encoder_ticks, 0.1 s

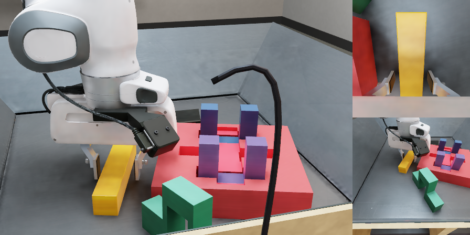R joints -11 26 1 -135 -2 162 -34, 497 -82 18, 0 0 -100, -95 31 0, 61. Camera 430 -727 390, 23 89 -39, 97 -25 0
1925,2344,2061,508,2025,3890,1657,61

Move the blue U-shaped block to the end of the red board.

1923,2309,2061,481,2027,3881,1660,62
